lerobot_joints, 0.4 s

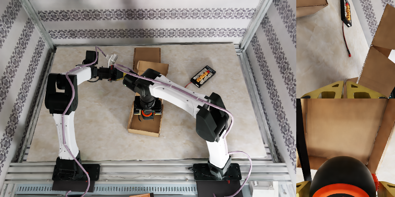R joints 51 113 101 -78 -1 51, 228 -7 138, 0 2 -100, 0 -100 -2, 60. L joints -2 127 85 -15 73 -10, 448 102 115, 7 -96 -26, -39 -27 88, 0. Camera -179 -23 966, 50 1 -87, 0 -100 -2
{"right_j1.pos": 51.1, "right_j2.pos": 112.7, "right_j3.pos": 101.1, "right_j4.pos": -77.7, "right_j5.pos": -0.8, "right_j6.pos": 51.3, "right_grip.pos": 64, "left_j1.pos": -2.3, "left_j2.pos": 126.6, "left_j3.pos": 84.9, "left_j4.pos": -15.4, "left_j5.pos": 73.1, "left_j6.pos": -9.7, "left_grip.pos": 0}

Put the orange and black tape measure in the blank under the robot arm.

{"right_j1.pos": 53.0, "right_j2.pos": 114.6, "right_j3.pos": 103.9, "right_j4.pos": -79.7, "right_j5.pos": -0.2, "right_j6.pos": 52.6, "right_grip.pos": 58, "left_j1.pos": -2.3, "left_j2.pos": 126.6, "left_j3.pos": 84.9, "left_j4.pos": -15.4, "left_j5.pos": 73.1, "left_j6.pos": -9.7, "left_grip.pos": 0}
